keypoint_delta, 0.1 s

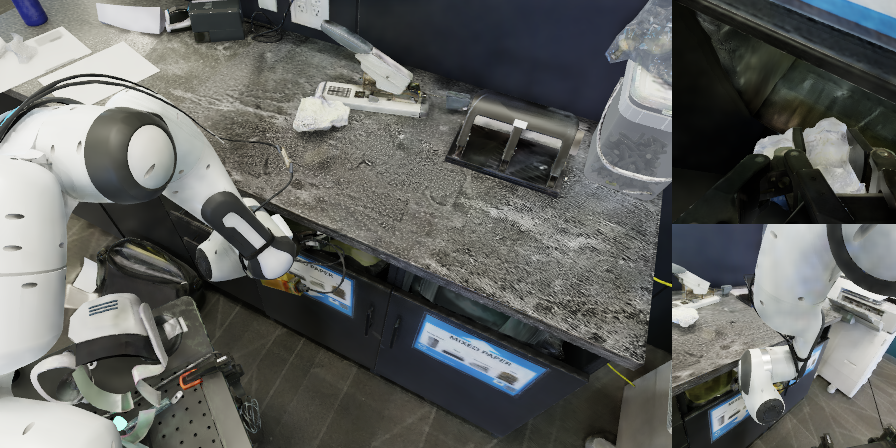R -31 903 629, 69 47 54, -72 51 48, 34. Camera 758, 0 81 59, 100 0 0

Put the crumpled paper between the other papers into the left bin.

R501502499529477482471520519
